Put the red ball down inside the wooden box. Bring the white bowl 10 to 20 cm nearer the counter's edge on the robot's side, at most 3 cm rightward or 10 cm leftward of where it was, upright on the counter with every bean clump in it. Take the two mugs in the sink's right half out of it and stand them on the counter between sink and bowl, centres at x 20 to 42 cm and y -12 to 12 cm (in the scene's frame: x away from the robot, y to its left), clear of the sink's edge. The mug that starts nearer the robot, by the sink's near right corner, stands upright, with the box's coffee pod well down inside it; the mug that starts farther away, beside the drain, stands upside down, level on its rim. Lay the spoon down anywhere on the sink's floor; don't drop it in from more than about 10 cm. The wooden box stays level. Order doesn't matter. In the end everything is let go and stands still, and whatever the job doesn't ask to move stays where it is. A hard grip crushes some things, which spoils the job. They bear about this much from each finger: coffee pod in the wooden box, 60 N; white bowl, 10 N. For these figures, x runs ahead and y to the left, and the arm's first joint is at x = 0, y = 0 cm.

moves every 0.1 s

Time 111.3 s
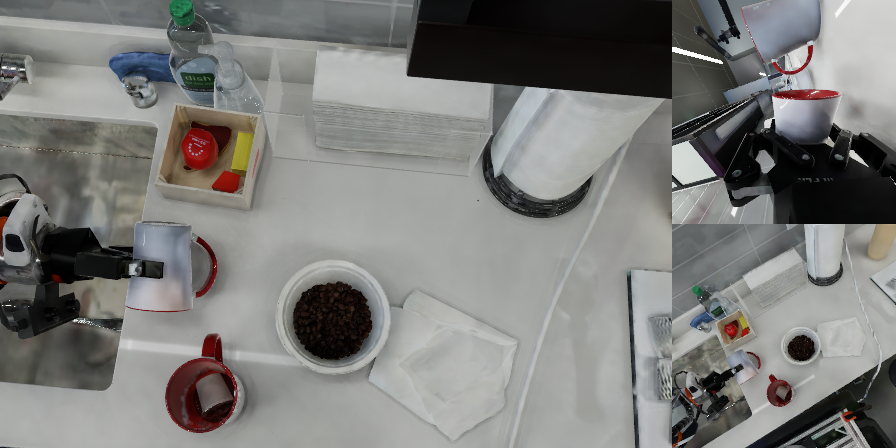C573 R448713299599498489506594533084e397605260

R503486488573502491490
R503486487573502491490
R503487487573502491490
R503488487573502491490
R503497487550502494490
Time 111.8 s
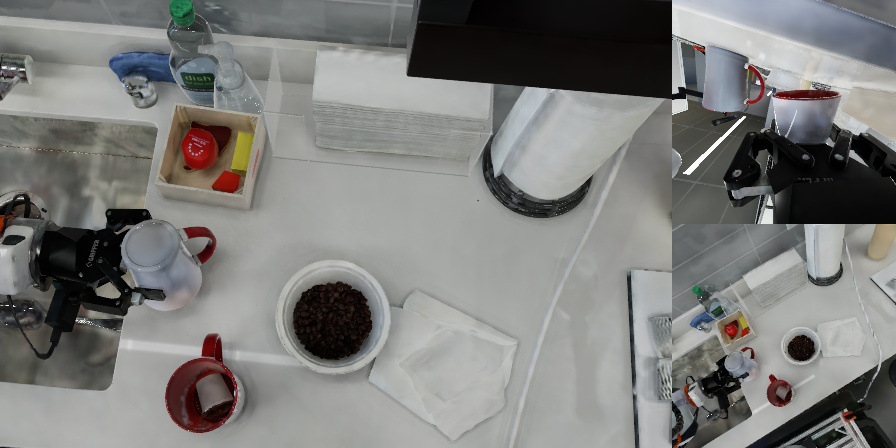C573 R448711299599499489512517598084e391605256

R503503487527502497490e485500488
R504508487510502500490e483504490
R504505488503502500490
R503504488
R503503489499503500490
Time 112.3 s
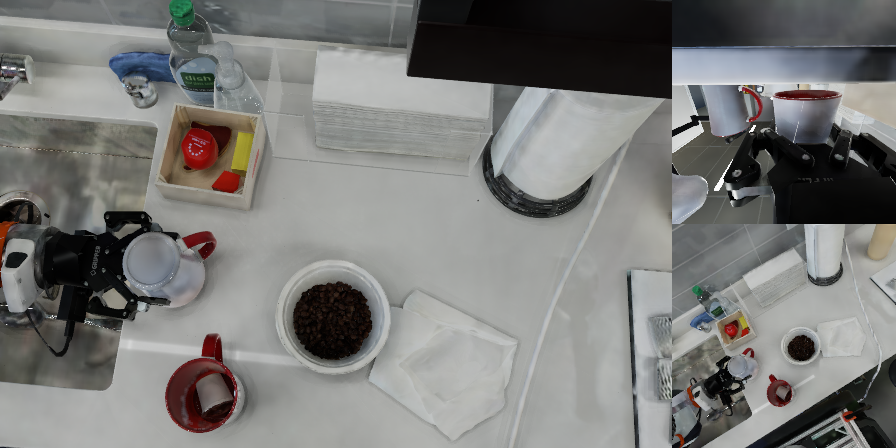C573 R448715298599499490510498599084e386608254

R503503490498503501490e487504491
R504501491498504501490e485503489
R503501492497503501490
R501502492496503501490
R501503492495503501490
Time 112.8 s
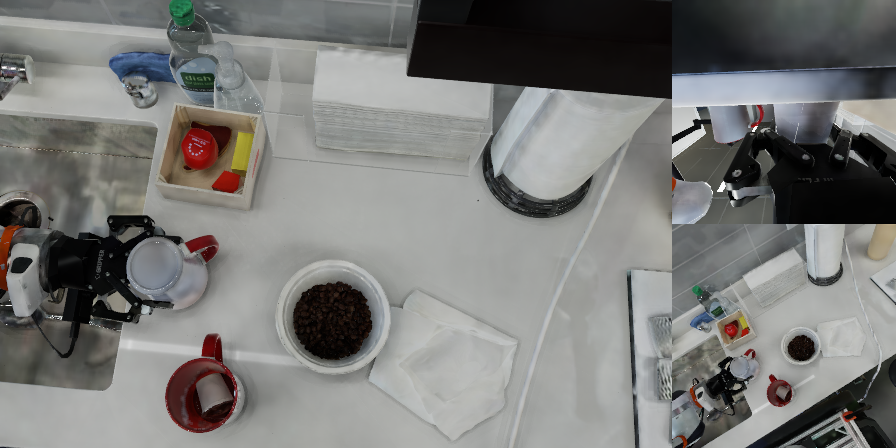C573 R448718298599499490510496599084e381612252

R502500492495503502490e490502492
R503498492495504502490e492499492
R502498492495503502490
R501497492495503502490
R501498491495503502490
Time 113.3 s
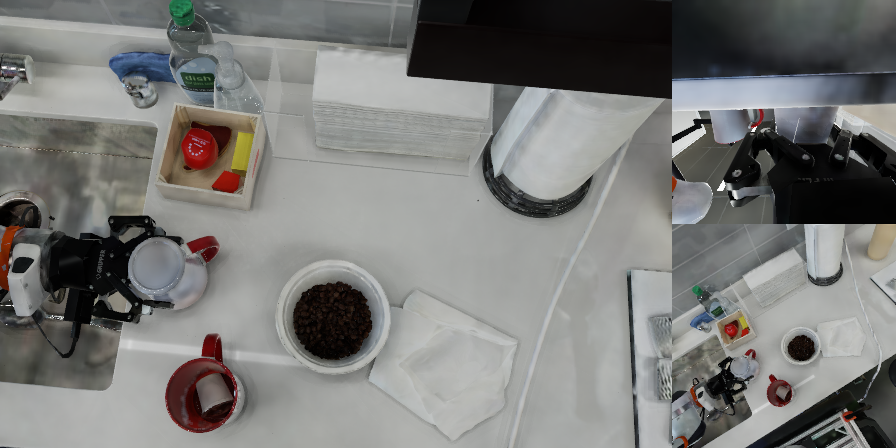C573 R449719298599498489511497599084e378613250

R502498492496503502490
R502498493497502502490
R501498494498501502490
R500499495
R500499495
